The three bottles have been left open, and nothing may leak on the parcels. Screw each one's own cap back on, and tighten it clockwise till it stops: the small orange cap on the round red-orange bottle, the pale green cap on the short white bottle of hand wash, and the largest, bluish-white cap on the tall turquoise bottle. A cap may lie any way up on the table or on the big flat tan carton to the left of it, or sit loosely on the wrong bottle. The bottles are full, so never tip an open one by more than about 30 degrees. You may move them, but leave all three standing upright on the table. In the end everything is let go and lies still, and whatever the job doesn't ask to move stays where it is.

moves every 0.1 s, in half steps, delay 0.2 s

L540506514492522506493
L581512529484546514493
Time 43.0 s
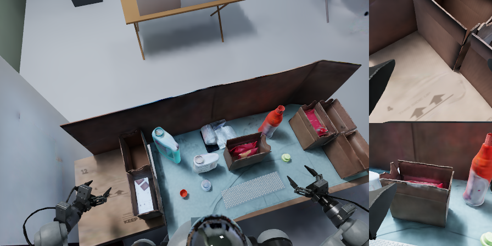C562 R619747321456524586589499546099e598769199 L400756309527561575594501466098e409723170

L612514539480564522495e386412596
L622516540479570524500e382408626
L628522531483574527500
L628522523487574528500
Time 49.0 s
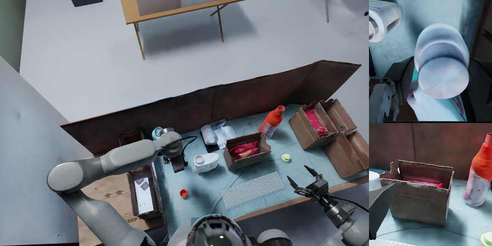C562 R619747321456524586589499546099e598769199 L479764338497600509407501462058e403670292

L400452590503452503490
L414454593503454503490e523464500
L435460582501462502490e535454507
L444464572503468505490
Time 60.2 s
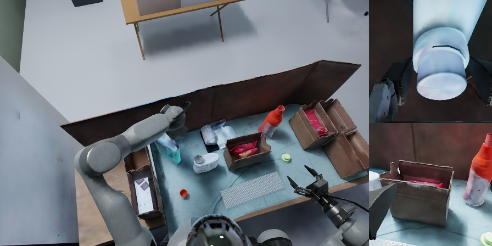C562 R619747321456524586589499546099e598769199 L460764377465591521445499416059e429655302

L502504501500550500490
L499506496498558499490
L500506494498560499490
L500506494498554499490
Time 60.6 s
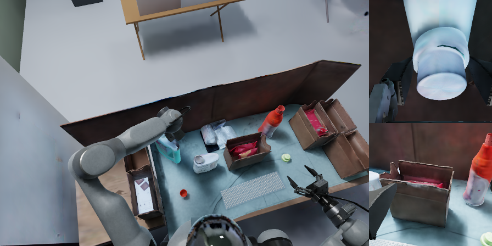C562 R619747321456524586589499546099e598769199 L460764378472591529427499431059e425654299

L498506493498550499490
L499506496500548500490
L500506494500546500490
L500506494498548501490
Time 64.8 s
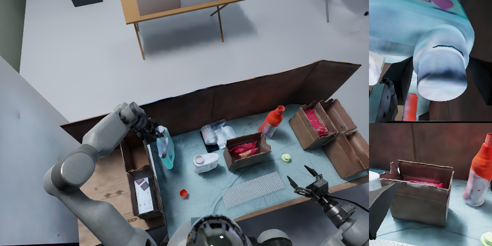C562 R619747321456524586589499546099e598769199 L465764377538591516464499593059e414652289

L497502503
L497502503
L497502503
L497502503
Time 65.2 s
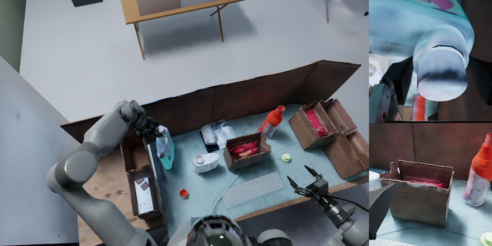C562 R619747321456524586589499546099e598769199 L465764377538591513468500595059e415653291

L497502503
L497502503
L497502503
L497502503
L497502503
L497502503
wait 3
L512504501
L525504500
L533504498
L532506498
L519504497
L511504499
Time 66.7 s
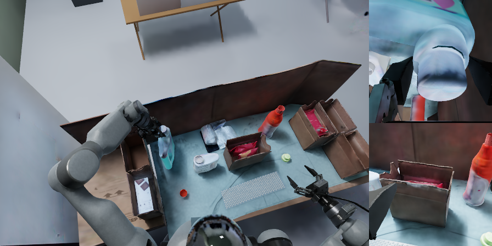C562 R619747321456524586589499546099e598769199 L469764377537592514468499595059e417652292

L504504499
L505504497
L504504499
L504504499
L504504499
L504504499
L504504499
L504504499
L504504499
L504504499
L504504499
R522530526484500483485 L502502499501500498517
R544560553465498468485 L502502499501500498517
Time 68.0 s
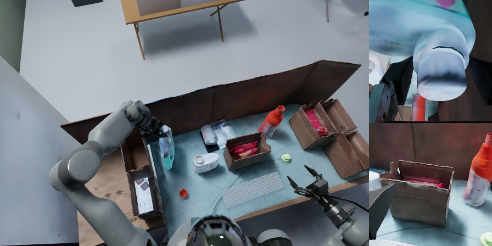C562 R619747321456524586589499546099e600768199 L470764377538592514468499595059e417652292

R560578563454482461489e682380515 L497460495498500499514
R573592560449470460500e704338541 L498416491
R587604554445462457500 L509390488503486495500
R589606548448456455500 L523398467504470491500
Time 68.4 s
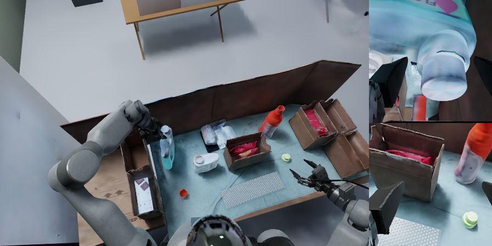C562 R629758331459553574584491554084e623753203 L469761376537592512468500595074e416651290

R593606547453456457500 L544450441501456490500
R596608546457456458500e578308659 L557498432501446490500
R587604547470464473500e543304666 L549520422495448495500e506460446
R580602544477470484500 L534514426492450498500e541440455
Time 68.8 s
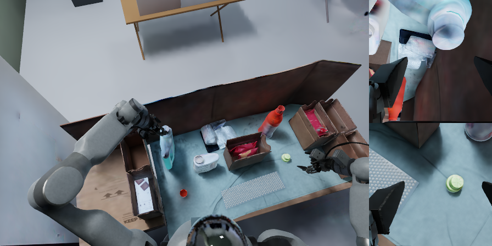C562 R646777342463585538558489581084e651719228 L472745372536589527441499581074e413642276

R566604532485482502500 L513506443491448504500
R552590532492490514500e450462685 L502506447487446503500
R537588518494498509500e457510632 L496500451487446503500e580438469
R523584508494500498500 L489498454484444504500e593440468
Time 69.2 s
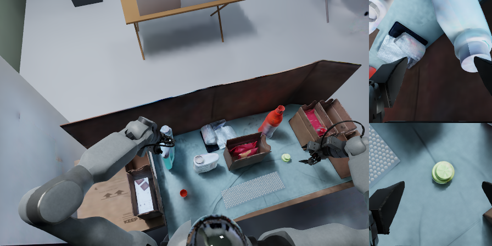C562 R654794354458588521539496592084e653691262 L476748360524591534414504550074e419633268

R503548503 L478496451481440503500
R501514502 L475496446479438503500
R503498503 L463498437475438502500
L455500428471436501500e508492484
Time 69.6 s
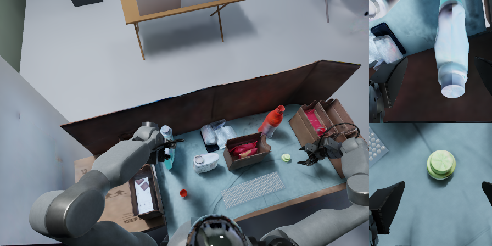C562 R657807356456588518538500592084e647693279 L473748349509596528400507507074e434623262

L442502423466438497500e464506488
L449504418465442491500
L451502434471450492500
L458500448477460494500e437520490
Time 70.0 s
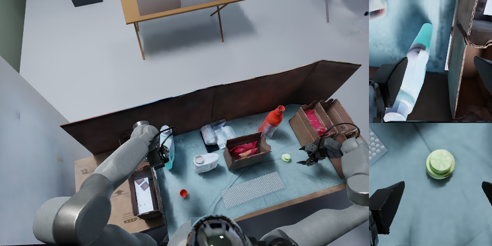C562 R657807356456588519538500592084e647693279 L462749333501600505408503460074e438620259

L477500476489480495500e431522494
L503500497499496496500
L508498502
L506498502
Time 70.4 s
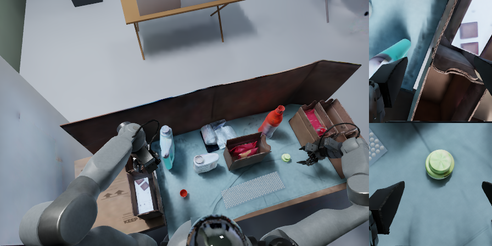C562 R657807356456588519538499592084e647693279 L455749323505600492420499440074e431622257

L506498502
L506498502
L504500501
hold
hold
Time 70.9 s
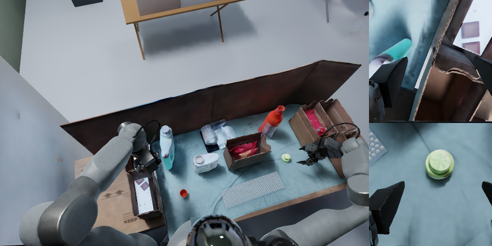C562 R657807356456588519538499592084e647694279 L455749324505600493420499440074e431622257

R482530506
R466560512
R452580510
R454582509
R467564506
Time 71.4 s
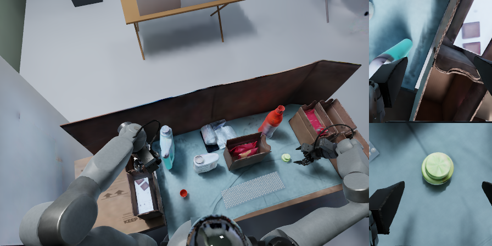C562 R653814358456588520539498592084e646696282 L456749324505600493420500440074e431622257

R479546503
R491522502
R494510498
hold
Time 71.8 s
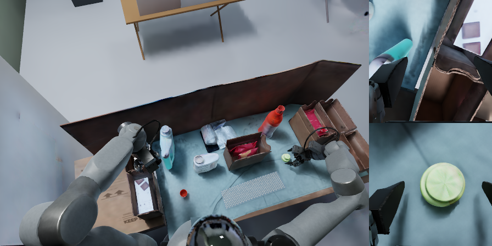C562 R648825360456588519538499592084e643701287 L456749324505600493420500440074e431622257

hold
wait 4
R498502499498500499460
R500502500498500499460
R500500500500500500460
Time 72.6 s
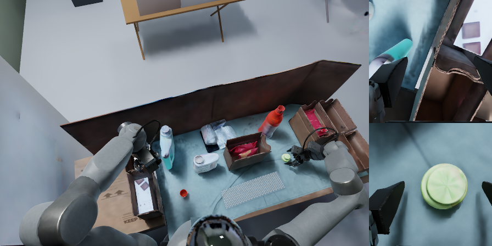C562 R647825360456588519538499592080e642702288 L456749324505600493420500440074e431622257

R502500499500500500460
R501500498500500500460
R500500500500500500460
R500500500500500500460
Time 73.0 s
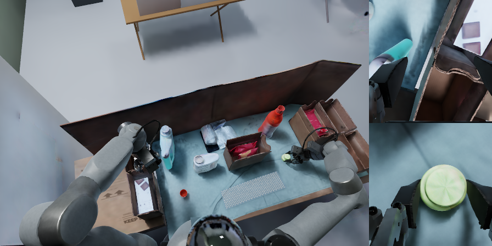C562 R647826360456588519538500592049e642702288 L456749324505600493420500440074e431622257

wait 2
R500466500
R500434500
R483396502500494500490
R462378496500486500490
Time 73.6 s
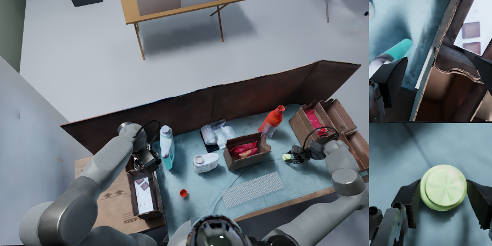C562 R647822360456588518538500592049e643699286 L456749324505600493420500440074e431622257

R436368500502478501490
R425376495500472500490
R417378495500470500490
R419378495502470501490e507466467
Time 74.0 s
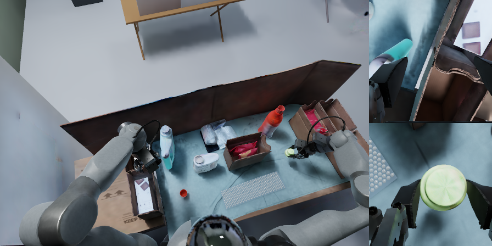C562 R640798359456589513528500596049e648686276 L456749324505600493420500440074e431622257

R409388491500468500490e501466480
R401392491501466498490
R387410489501460498490
R378424485501456498490
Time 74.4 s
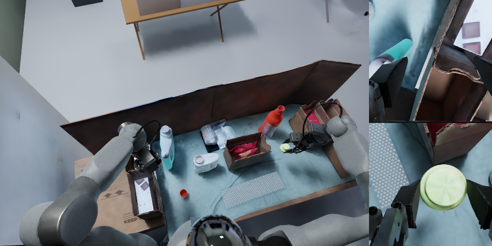C562 R624775356455589502506501600049e648678272 L456749324505600493420500440074e431622257

R367454480498454499490
R359472478498454499490
R358496473497454497490e442448565
R358508473496454499490e431450573
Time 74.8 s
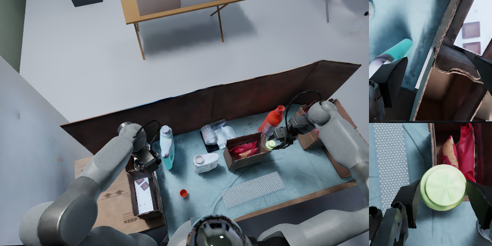C562 R599762354458590489477501597049e643670277 L456749324505600493420500440074e431622257

R366522473496458499490
R366528475496460499490
R363528479498460501490
R360532482499462504490
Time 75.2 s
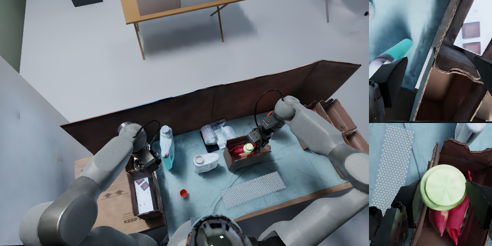C562 R571763350464590475448503586049e630662292 L456749324505600493420500440074e431622257

R369538488498466506490
R374540492498468506490e409514571
R398536496498476506490e419514555
R418530497498482506490
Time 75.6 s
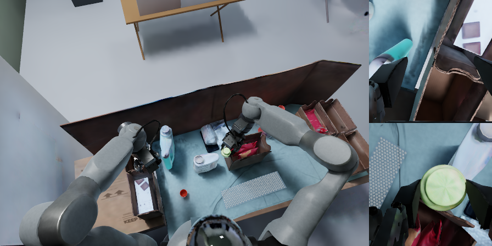C562 R544770347469589466428502569049e614663306 L456749324505600493420500440074e431622257

R460518502499492502490
R485506502
hold
hold
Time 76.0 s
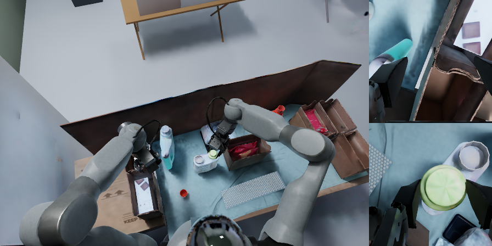C562 R531775346471588462421500561049e602665314 L456749324505600493420500440074e431622257

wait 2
R473502493
R447502488
R426504481
R423506480
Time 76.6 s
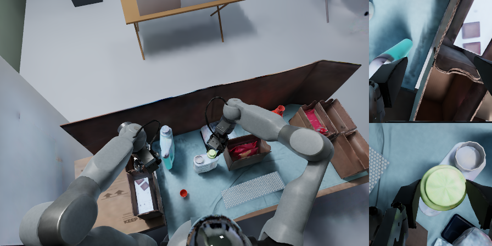C562 R528775346471588462421500562049e600665315 L456749324505600493420500440074e431622257

R444520483
R465534491
R489534495500492500490
R499526498500484500490
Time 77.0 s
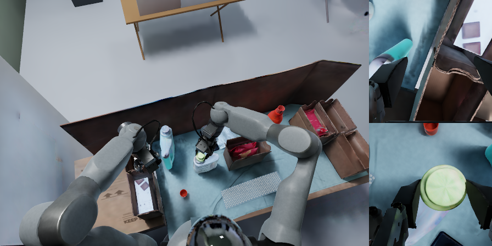C562 R514777343470588462421500561049e593666318 L456749324505600493420500440074e431622257

R502520501500480500490
R501518502500480500490
R499520502500482500490e488532513
R501528502500482500490e490538514
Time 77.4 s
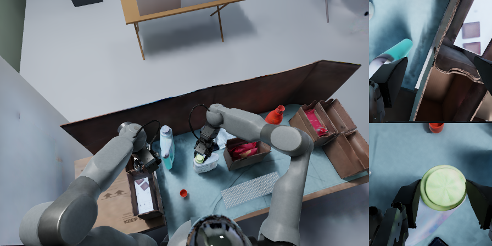C562 R514782343475588459414500552049e589670321 L456749324505600493420500440074e431622257

R501526496500480500490
R500518500500480500490
R500510500500480500490
R500508500500482500490
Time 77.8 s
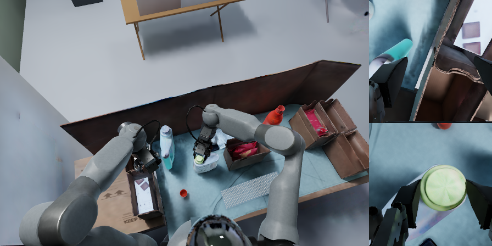C562 R514787343480588456408499540049e586676323 L456749324505600493420500440074e431622257

R500504500500490500490e498522506
Re507518504
hold
hold
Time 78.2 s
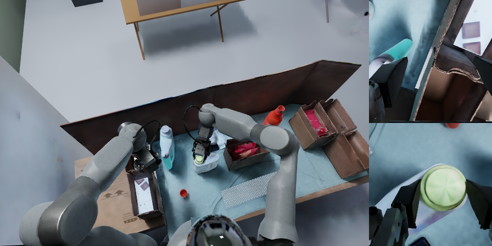C562 R514788343485588455405499530049e583678324 L456749324505600493420500440074e431622257

hold
R501506496
R503510495
R502510494500526500490
R501510496498552499490
R500500500500500500490
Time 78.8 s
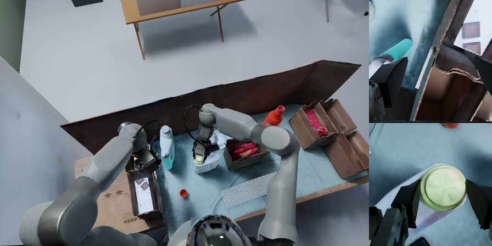C562 R514788344484588455405499532049e584679324 L456749324505600493420500440074e431622257

R500500500500500500490
R486502507501514496490
R497502505502512501490
R504502501
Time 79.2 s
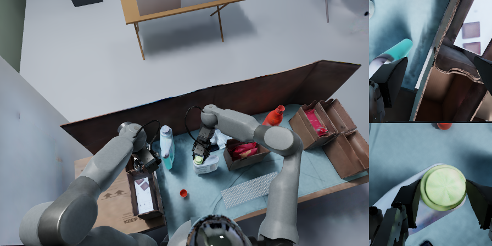C562 R512788343479588457409499542049e586678324 L456749324505600493420500440074e431622257

R504500501
R504500501
R506504502500520500490
R505508503500542500490
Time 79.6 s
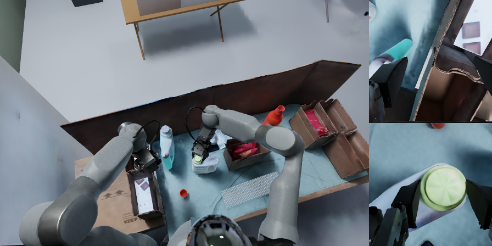C562 R512788343477588458411499545049e588678323 L456749324505600493420500440074e431622257

R505510503500558500490
R506512502501564498490
R508510502501560498490
R510510501501554498490e563504473
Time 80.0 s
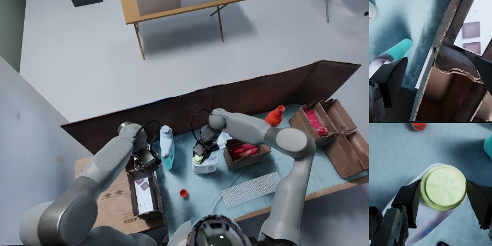C562 R511788344464587467430498571049e597676320 L456749324505600493420500440074e431622257

R511512499501530498490e539510483
R511510497501508498490
R509510496
R509510496
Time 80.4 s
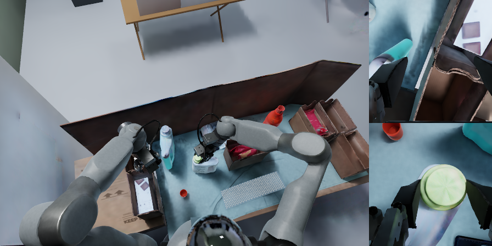C562 R511788345456587480454497589049e607676316 L456749324505600493420500440074e431622257

R509512496
R509512496
R509510496
R509510496
R509512496
R509512496
R509510496
R509510496
R509510496
R510512494
R512514495
R512516495499518498490
R513516497499538498490
R513516497499548498490
R515516498499552496490
R515516498499552496490
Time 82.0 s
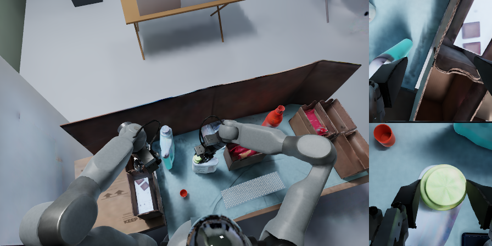C562 R511788346452587488471498596049e612676313 L456749324505600493420500440074e431622257

R518516496499552496490
R518516496499552498490
R518516494499552498490
R517516492497552497490e508498494
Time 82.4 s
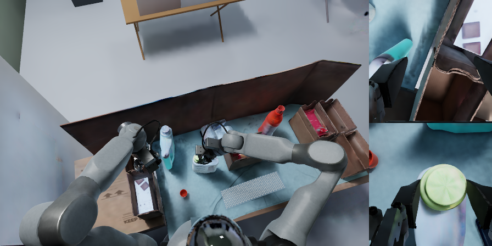C562 R511788347451587507510498599049e620679309 L456749324505600493420500440074e431622257

R516516488497550497490e493486502
R516516488497542495490
R514516487497536495490
R510516486497530497490e478486513
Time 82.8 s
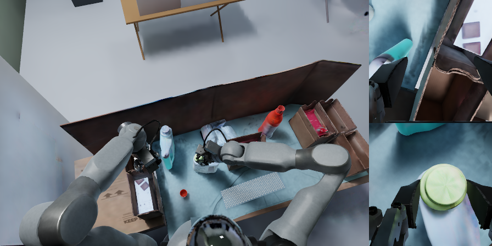C562 R513788348456586525547498588049e622680307 L456749324505600493420500440074e431622257

R508514486497526497490e474478514
R510514486497524497490
R512516487497524497490
R510514486497526497490
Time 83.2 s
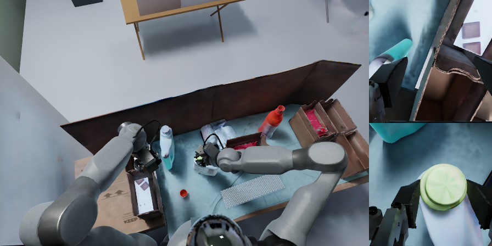C562 R513788348463586535566498575049e619678309 L456749324505600493420500440074e431622257

R508514486495526497490e478504515
R506514485494524498490
R506514485496520499490
R503508490497510497490
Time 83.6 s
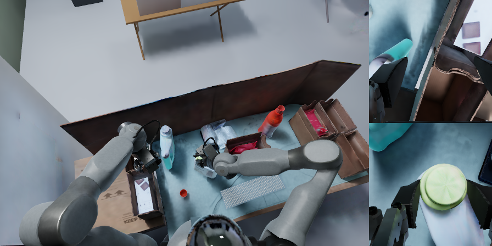C562 R514789348471587541579498561049e616679311 L456749324505600493420500440074e431622257

R497500495
R497500495
R499502496
R499502496
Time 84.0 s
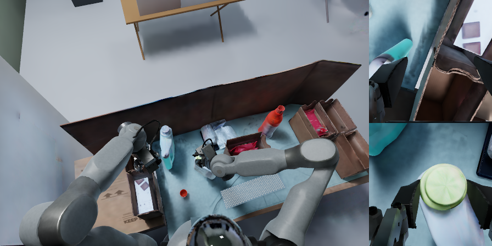C562 R515788348475587542583498555049e614679313 L456749324505600493420500440074e431622257

R499502496
R499502496
R499502496
R499502496
R499502496
R499502496
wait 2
R503506497
R507510496
R508514492
R509518488
R511518490498508499490
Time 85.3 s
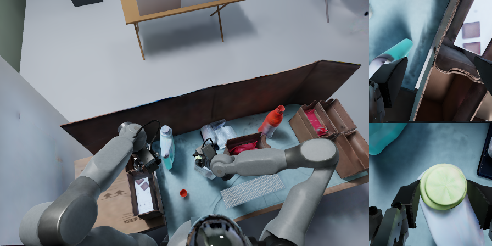C562 R515788348474587542583498556049e614679313 L456749324505600493420500440074e431622257

R511518490498516499490
R511516490496520499490
R511516490496522499490
R513516491497524497490
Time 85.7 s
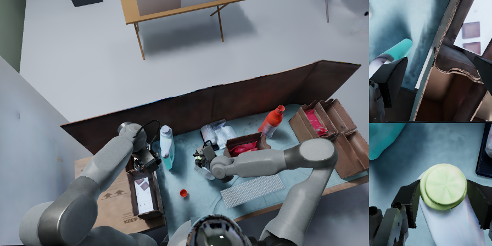C562 R515789348476586545587498550049e613680314 L456749324505600493420500440074e431622257

R513516491497524497490
R510516492497522497490
R510516492496520499490
R506506500496512499490
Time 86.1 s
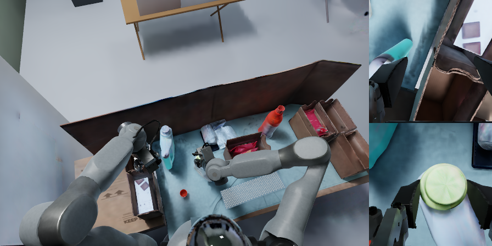C562 R515789348483586548594499535049e609682316 L456749324505600493420500440074e431622257

R505496505497504497490
R505498505
R505500505
R505500505
